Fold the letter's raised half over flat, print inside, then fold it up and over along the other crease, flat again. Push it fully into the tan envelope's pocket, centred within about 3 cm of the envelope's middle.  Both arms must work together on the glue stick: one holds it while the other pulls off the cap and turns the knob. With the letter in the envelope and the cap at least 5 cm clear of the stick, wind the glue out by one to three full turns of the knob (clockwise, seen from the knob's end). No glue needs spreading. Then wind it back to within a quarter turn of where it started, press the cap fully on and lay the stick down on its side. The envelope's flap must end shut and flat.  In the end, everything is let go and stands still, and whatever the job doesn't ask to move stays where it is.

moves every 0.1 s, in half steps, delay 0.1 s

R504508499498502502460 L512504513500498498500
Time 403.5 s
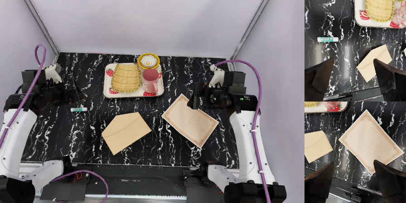C558 R550665350467573560594528518087 L418669354521569569594466506087

R509518498493504503460 L524510523501496496500
R520540492487510506460 L555522550502492490500
R531556488480516508460 L583528576504490482500
R538574481473522511460 L612532594509486477500
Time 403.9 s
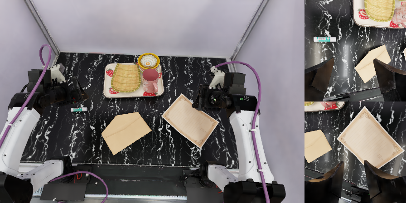C558 R553670348469576557595530512028 L425673357522571567593464507087

R539578477473524515473 L626530603512480472500
R534580472472526519500 L643524594517476467500
R531578469471526521500 L652518585520472463500
R525574464473528523500 L658514568520472459500
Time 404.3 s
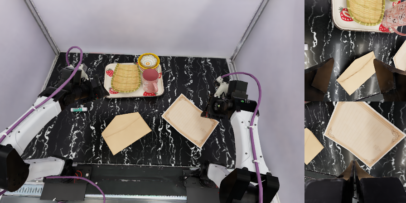C558 R560684343472583548593535493000 L446683367528570566588454511087

R522574462473528525500 L662512557521472455500
R517572454474530527500 L664510537518472451500
R512570451474532529500 L665510522516472448500
R505568446473534531500 L663506502515474444500
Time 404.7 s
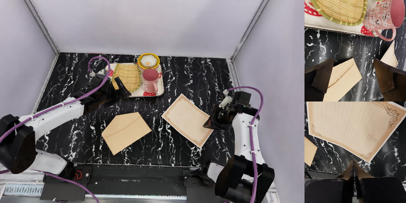C558 R565697335471588538586541471000 L472691369533563570579440516087

R499564445473534533500 L661504489514474442500
R494552450477530532500 L655502470510476439500
R488542457482526529500 L653500457509476434500
R487522475489518522500 L637496446507478436500
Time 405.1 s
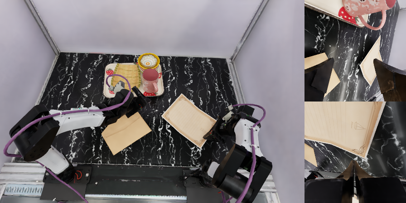C558 R566707327467589531575545452000 L493697363541556572565427520087

R486508487497510516500 L624492441505480436500
R488498498500506512500 L590482457503482445500
R488496500502504511500 L567474472503482454500
R488496500500504510500 L536470495505484466500
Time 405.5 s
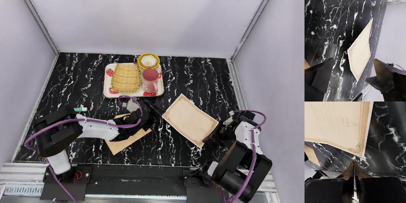C558 R566709324464589530571546447000 L512701350550546573545414524087

R488494500500502510500 L519472506505488476500
R488494500500502508500 L509478508505492485500
R488494500500502508500 L505484507504494491500
R490494498500502508500 L503488505504494493500
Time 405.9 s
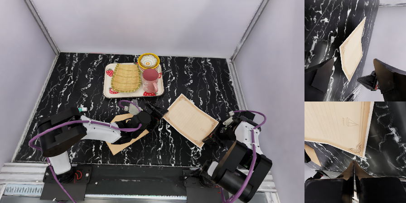C558 R565709324464588530570547447000 L514699351550542575537411525087

R492496498499502506500 L503492505503496495500
R495498497 L504492503503496495500
R496500497 L504496499
R496500497 L503500496
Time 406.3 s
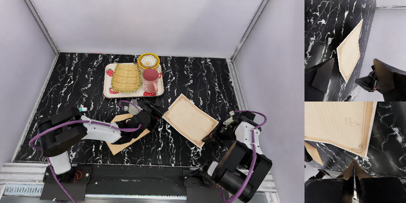C558 R565709325462587532569549447000 L514698352550540577534409524087

R499500496
R499500496
R499500496
hold
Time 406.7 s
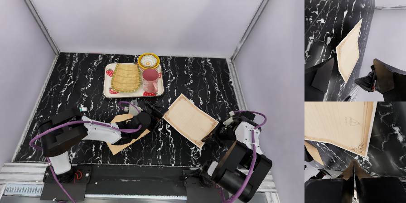C558 R564709324462587531568549446000 L514698351550539578533409524087

hold
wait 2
R502512502 L502512502
R501524504 L503522505500502502500
R501540504 L506538509
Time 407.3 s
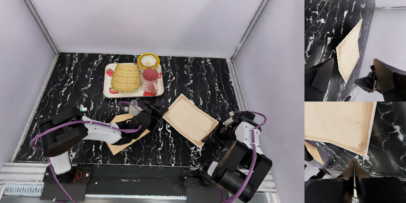C558 R564709324461587530568549445000 L515698351550539578534409524087

R504550509 L509548514502504500500
R507548514507502495500 L521536527
R511540518509502494500 L529522538503506496500
R512526521509502494500 L543492549503506495500
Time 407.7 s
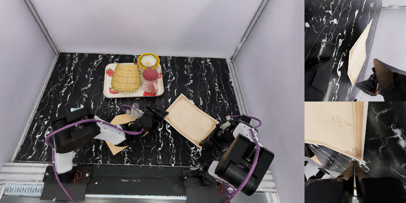C558 R563717322459587527566549444000 L517707352550540577534409525086

R514516521509500494500 L546484556502506498500
R513508519509500494500 L541462541502508502500
R509504516507500495500 L537440520501512504500
R509504514507500493500 L535422497501518504500
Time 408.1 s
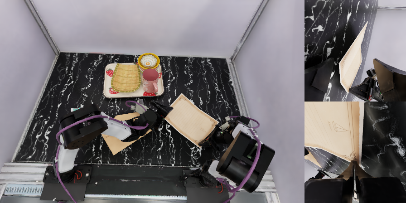C558 R563718323459587528566550444000 L522706358551539577533409524086

R509504514507500493500 L538406483501522504500
R510504512507500493500 L553388468504528501500
R510504512505500493500 L565380458505530497500
R510504510505500493500 L583396439502536500500
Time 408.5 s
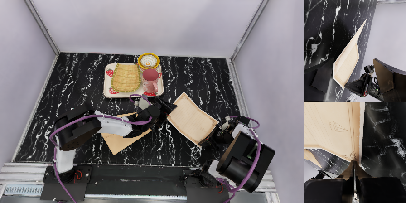C558 R563718323459586530566550444000 L527698357555540573536410522086

R511504508503500495500 L590418424497538505500
R509504504503500495500 L593444423491534513500
R509504504501500494500 L592466425489528516500
R508504502501498494500 L579508432486518520489
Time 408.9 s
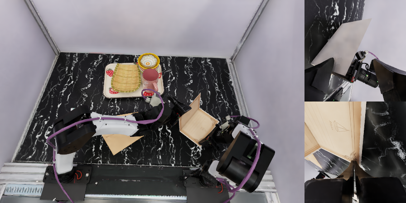C558 R563718324459586531566551445000 L541686348565540564538409517086

R508504502 L565550438483512525489
R506504501 L543580445480506527476
R506502501 L533580458481502523484
R506500499 L520564471486498518474
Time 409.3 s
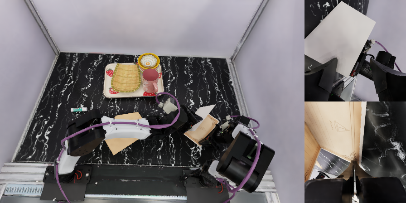C558 R563718325460586532566551445000 L553694337565552555550416521061

R509496498 L514548480489498512484
R518476489 L507530487493498507474
R526456481 L504518493495498503484
R538432471499494496540 L501512494498498502474
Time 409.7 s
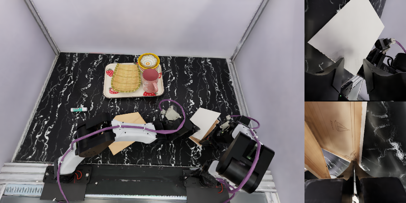C558 R565718325462586533567550445000 L553703334561558553555420525036

R540412463498488500540 L500516492498498502484
R531416478499460496540 L498528487498498502474
R518430491502436492522 L499542485498498502484
R509450518503412486518 L500548488498498502492
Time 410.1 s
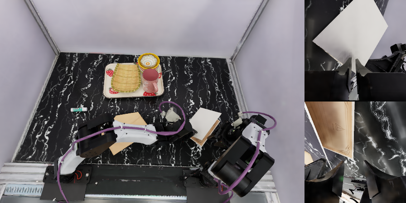C558 R576709325470589535575545451046 L553706332561559552555421526004

R504464533505400483510 L502546490
R502476551508394479500 L505538495
R504482560513394478500 L506532499
R500490571513394478500 L508528502
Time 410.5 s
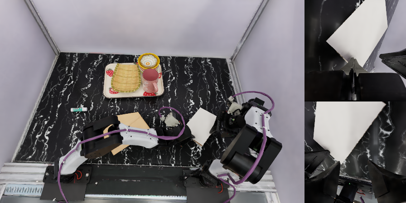C558 R580705336470592524595531500060 L553714330560561552557422527000

R497498579513392478500 L506530501
R489506587515392476500 L504522501
R483512595517390477500 L502518500
R481512584514406480500 L496518497
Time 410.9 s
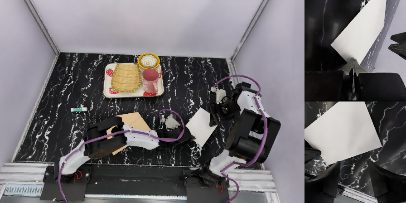C558 R580707350473595516585515550060 L555717331561559553554420527000

R481508574511422486500 L494518499
R486500542505450493500 L493518496
R489492516502470500500 L493518496
R490488500497484504500 L493516496499500506500
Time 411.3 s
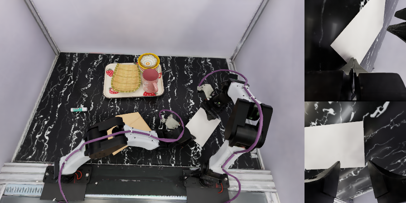C558 R579710360477596515567504574060 L555717331562558553553420527000

R489486494497490505500 L493518496499500506500
R487486491495494507500 L493516496499500506500
R485486491495496507500 L493516496499500506500
R485488493495496507500 L492516498499502506500
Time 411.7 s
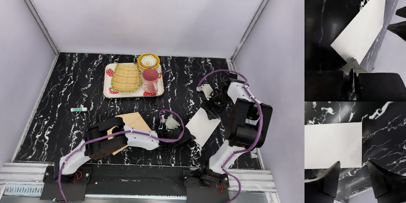C558 R580710360478596515564503576060 L555717331562558553553420527000

R484492489492498509500 L492516498499502506500
R483498484492498509500 L493516496499502506500
R484502487493500507500 L493516496
R490504490495500505500 L493514496
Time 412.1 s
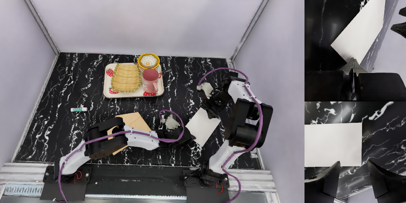C558 R579708360476596513563505577060 L555717331562558553553419527000

R495504495 L492514498
R498504498 L493514496
L493514496
L493514496
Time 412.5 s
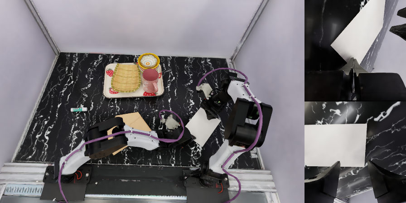C558 R578708359474596512563507577060 L555717331562558553553419527000

L495514497
L494514499
L494512499
L495512497
L495512497
L494512499
L494510499
L496510499
L496510499
L496510499
L496508501
L496508501
L496508499
L496508499
L496508501
L496508501
L496508499
L496508499
R502512500 L496508499
R504524503 L496506501
R505540503500498500500 L496506501
R505550505 L496504499
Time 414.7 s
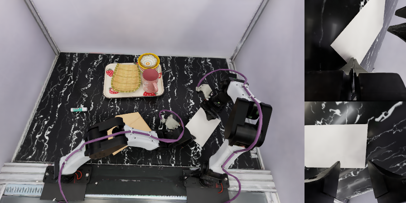C558 R577711359474596511563508577060 L555717331562558553553419526000

R505544507 L496504499
R504534509 L496504501
R506516511504496499500 L496504501
R504508509504496499500 L496504501
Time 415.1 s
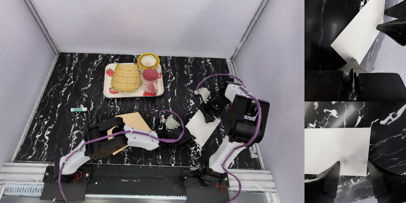C558 R577717359474596510563509577060 L555717331562558553553419526000

R505506505 L497504504
R505506505 L499504506
R503506505 L502504509
R503506505 L504504511
R505504505 L506504511
R503504505 L506504511
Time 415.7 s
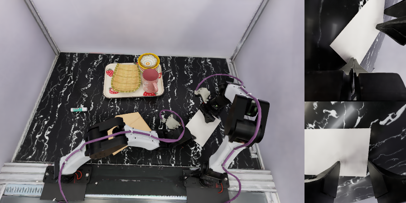C558 R577717359474596510563509577060 L556717331562558553553419526000

R503502505502498498491 L506504509
R503500505502498498491 L506504511
R502496502502498500489 L506504513
R501492496498500500495 L505504515
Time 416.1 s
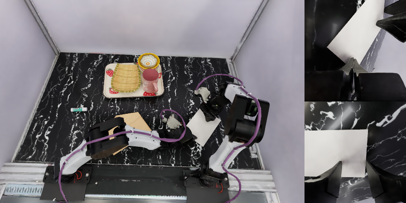C558 R578717360474596513562506578051 L557717331562558553554420525000

R499488494498500500494 L503504517
R498484489 L502504519
R496478487 L502504521
R493470482 L502504521
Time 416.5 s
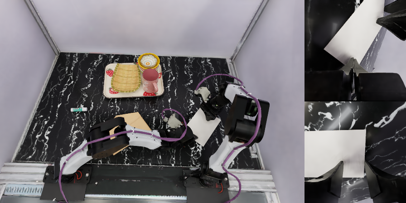C558 R578717361475596513562505578046 L558717331562558552554420525000

R490456478 L502504521
R485444473 L500504518
R480428466 L498504518
R476420457493502503500 L496504518
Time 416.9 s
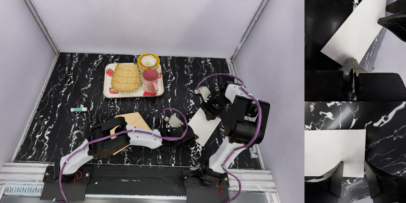C558 R578714361475596515562504578046 L559717332563558551554420525000

R468422447491502502492 L496504518
R461426439489502504492 L496504518
R456440434487502504480 L496504518
R453452429485502505485 L496504518
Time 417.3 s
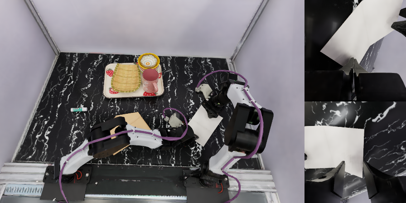C558 R576705358477595519561499579035 L559717332563558551554420525000

R453472428482504507476 L496504518
R457484430482504507486 L495504517
R467488449489504506480 L495504517
R474486466495504503489 L495504517
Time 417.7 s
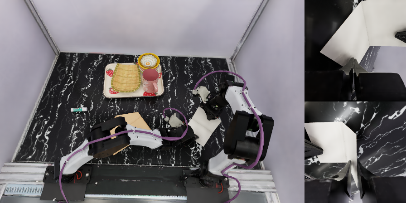C558 R571703350475596512562506578007 L559717332563558551554420525000

R482486478498502502494 L495504517
R495490495 L495504517
R495492495 L495504517
R495492495 L495504517
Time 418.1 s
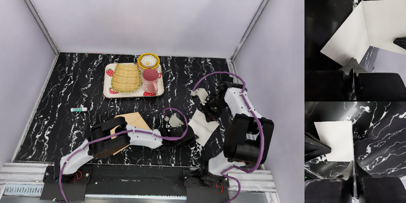C558 R569703348473596510562509578001 L559717332563559551554420525000

R495492495 L495504517
R495490495 L495504517
R497492495 L495504517
R496492497 L495504517
R498492498 L495504515
R498492498 L495504517
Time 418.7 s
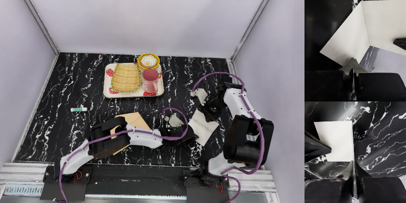C558 R569703348474596511561507579001 L559717332563559551554420525000

R498494498 L495504515
R498496498 L495504515
R498496498 L493506515
L493506515
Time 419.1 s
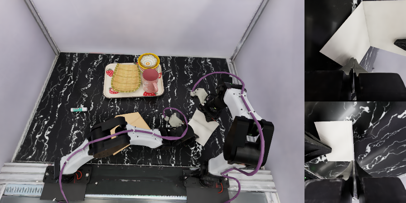C558 R569702348475596512562506578001 L559717332563558551554420525000

L493506515
L493506515
L493506515
L493506515
L493506515
L493506515
L491494515
L491484513
L471460502
L451438490
L414420473
R501500504504498499500 L392400458
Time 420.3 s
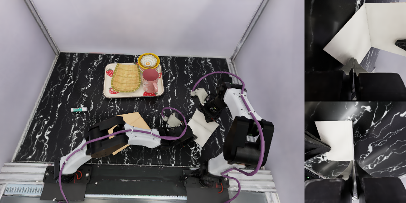C558 R568702347474596511563509577001 L555717331561561550557422526000

R501500504516496489500 L388386478508498502540
R498502502528496481500 L399372504514502501540
R490508490545498466500 L409370549523512509540
R489516484558500454500 L398388582527520520527
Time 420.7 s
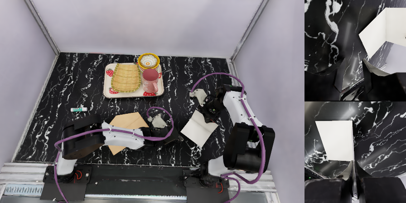C558 R566700344476596516562503578001 L532713325551571548570433525039

R492522488568504446500 L394384612529526520522
R500520502577508442500 L390384613528530522512
R506520513581514443500 L384392591526538523500
R507520516583520443500 L385394577526546523500
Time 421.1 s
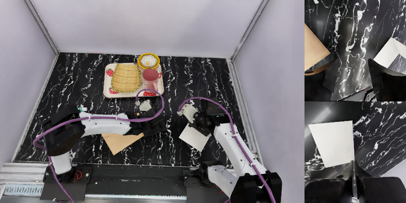C558 R560703335494591542553468579001 L509710339537581546587453514063

R513514517577524450500 L381398564523550519500
R517508516572526457500 L376402561521550518500
R523484517555528470500 L370408550520552514500
R525462517542526482500 L369412541520556514500
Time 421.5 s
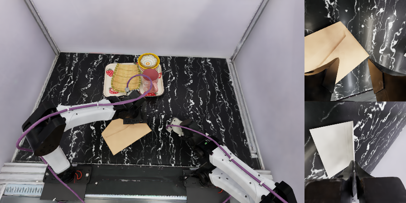C558 R556707334511571570539432562001 L481706347525590536597477492063

R500442522531514490500 L368418527518560510500
R473434525524502493500 L367420521517562507500
R418434535519480496500 L368426506518564504500
R384442540517468497500 L368432496518568500500
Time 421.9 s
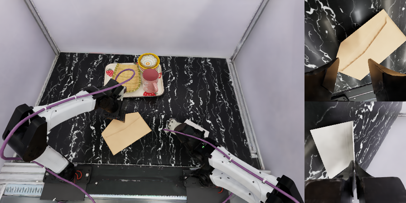C558 R553701335512565575537427557001 L457703347520595525595487471063

R364460540513460494500 L372440479520572494500
R351464544515454497500 L376446467520576490500
R339458550518450504500 L394454461525576485500
R328452554519446508500 L409462457528576481500
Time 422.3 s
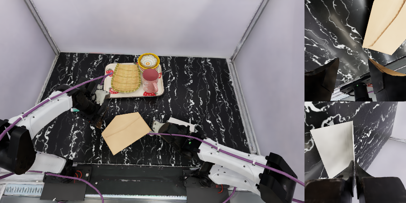C558 R531697338495566575517427566001 L429700336524597510581486443063

R320454554518442510500 L446466475531562480500
R314462553516440509500 L471468494533548480500
R311472548516438509500 L498468520534532484500
R309476548516436509500 L509470535533520486500
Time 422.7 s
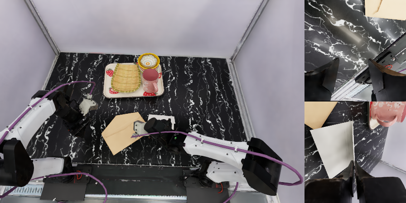C558 R510694342476566572502427568001 L420700327532595502565480427063

R307480545516434511500 L512470543535508491500
R306478545516434511500 L511470549535500491500
R308478543516434513500 L511470549534496492500
R308478542518434514500 L510470551534494492500
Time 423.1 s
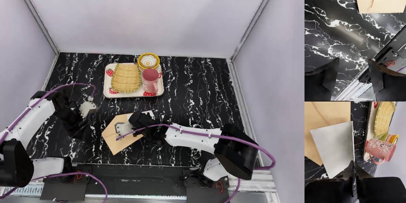C558 R482695347453566558480427566001 L420699326534594500558479421063

R338480537518442514500 L509472547530494494500
R365482532516452511500 L508480542524494494500
R411482527516468509500 L505488536517496497500
R440480523516480509500 L502492529513496498500
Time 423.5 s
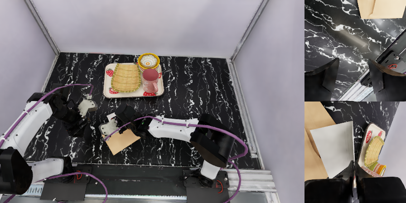C558 R464695350439565546467427559001 L421697329537593509558485420063

R466484520515490509500 L502492521508496500500
R475486522513494509500 L499492514
R477486524513498509500 L500494508
R478486526513498509500 L499494504
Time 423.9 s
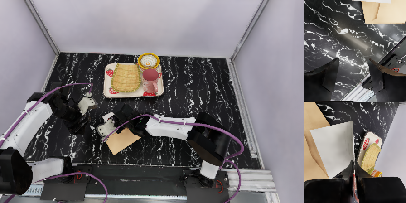C558 R460695349436564542463426557001 L422697331537592513559487421063

R480488527515500509500
R483488523513500509500
R488486520511502508500
R493484517509502508500
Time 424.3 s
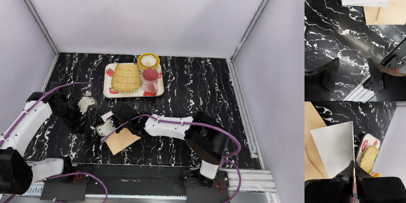C558 R458695350434562543463424553001 L422696332537592514560488421063

R497486516505504507500
R500492510
R503500505
R502504500
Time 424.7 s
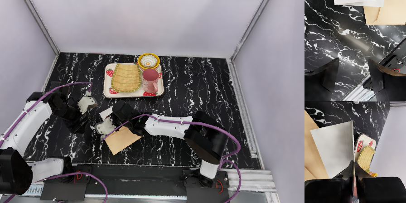C558 R457693352432558545466421552001 L422696332537592514560488421063

R502504498
R502506498
R503506496
R503506496
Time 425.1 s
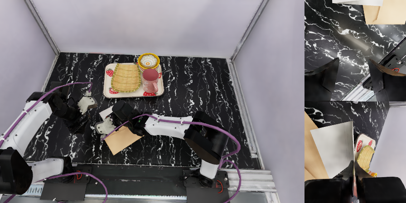C558 R457693352432558545466421551001 L422696332537592514560488421063

R503504496
R503504496
R503504496
R503504496
R503516496
R503528496
R503550496
R503570495
R504574493502500500500
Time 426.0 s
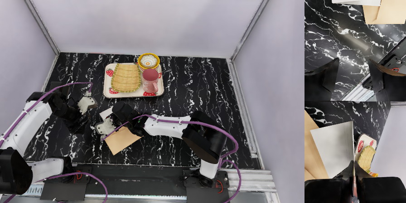C558 R457696352433559545466422552001 L422696332537592513560487421063

R501564494
R499540496509498508500
R496524497514498513500
R497514495519498518500
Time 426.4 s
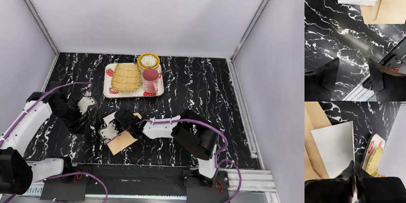C558 R459707352434560545465422553001 L422696332537592513560487421063

R497510493525498519500
R496504491525498519500
R496504489523496517500
R494500491516496511500
